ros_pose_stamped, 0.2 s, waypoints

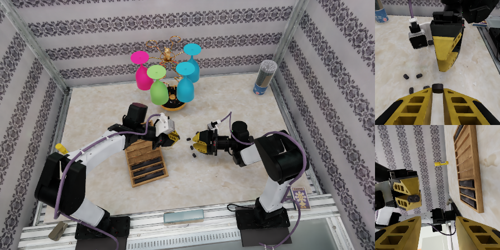R 284 -63 133, 12 99 -9, -13 -8 -99, 38. L 290 14 171, 4 -88 -46, -100 -6 4, 10. Camera -127 -14 933, 53 -2 -85, -5 -100 0
right_pose: {position: {x: 0.2843, y: -0.0632, z: 0.1332}, orientation: {x: -0.734, y: 0.088, z: -0.002, w: 0.673}}
right_gripper: {position: 0.0377}
left_pose: {position: {x: 0.2903, y: 0.0143, z: 0.1714}, orientation: {x: 0.631, y: -0.579, z: 0.366, w: 0.366}}
left_gripper: {position: 0.0101}

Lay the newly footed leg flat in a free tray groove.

right_pose: {position: {x: 0.2790, y: -0.1509, z: 0.0977}, orientation: {x: -0.809, y: 0.184, z: -0.140, w: 0.541}}
right_gripper: {position: 0.0387}
left_pose: {position: {x: 0.2839, y: 0.0438, z: 0.1939}, orientation: {x: 0.678, y: -0.421, z: 0.378, w: 0.468}}
left_gripper: {position: 0.0037}
